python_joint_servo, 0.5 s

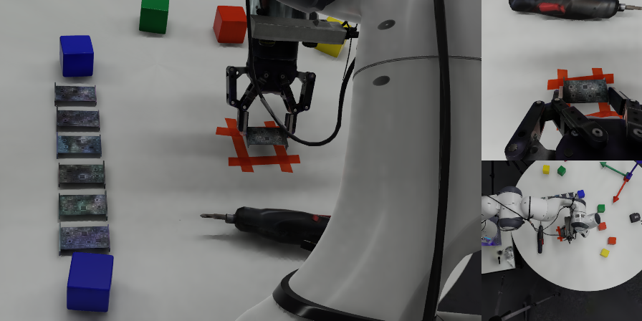R joints -10 53 1 -76 -4 93 -4, 556 -105 33, -59 3 -80, 6 100 -1, 64. Camera -121 205 701, 65 -27 -71, -19 -96 20
arm.servo_j([-0.171, 0.929, 0.017, -1.326, -0.073, 1.630, -0.069])
arm.gripper.move(0.064)

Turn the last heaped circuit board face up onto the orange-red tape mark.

arm.servo_j([-0.161, 1.022, 0.017, -1.187, -0.079, 1.536, -0.087])
arm.gripper.move(0.024)
